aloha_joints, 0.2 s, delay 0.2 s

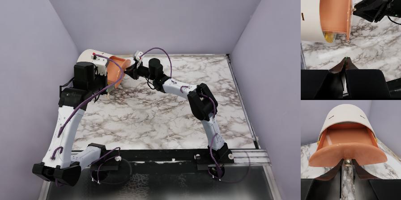R joints 40 128 96 32 -26 -1, 445 168 224, 41 91 0, 91 -41 1, 19. L joints -12 61 76 -51 3 2, 280 245 315, 78 -21 -59, -25 -97 0, 2. Camera -173 44 954, 50 -1 -87, -2 -100 0
[-0.209, 1.066, 1.335, -0.898, 0.059, 0.037, 0.03, 0.704, 2.227, 1.668, 0.565, -0.456, -0.010, 0.21]

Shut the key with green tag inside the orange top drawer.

[-0.209, 1.066, 1.335, -0.898, 0.059, 0.037, 0.00, 0.681, 2.155, 1.577, 0.555, -0.497, -0.014, 0.14]
